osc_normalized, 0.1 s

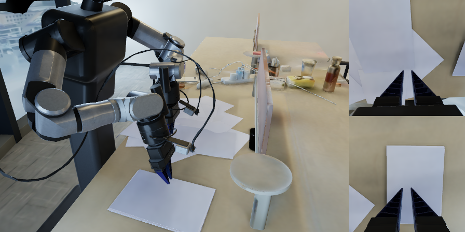R 373 -254 69, 34 -2 -94, -7 -100 0, 23. L 298 28 71, 10 -1 -99, -6 -100 0, 23. Camera 581 -944 694, -23 85 -47, 96 26 0

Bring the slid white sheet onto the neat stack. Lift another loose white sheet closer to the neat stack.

[0.032, 0.167, 0.001, 0.003, 0.000, 0.000, 0.54, -0.134, 0.018, -0.019, -0.009, -0.020, -0.027, 0.54]
